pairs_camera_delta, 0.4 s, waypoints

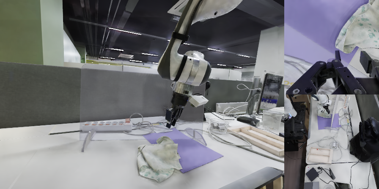R 144 150 580, -22 94 26, -68 4 -73, 41. Camera 330, 5 -99 -12

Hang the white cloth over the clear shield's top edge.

position x=-17 y=+69 z=+21 rotation rx=+0.5 ry=+0.3 rz=+0.5 grip=+1
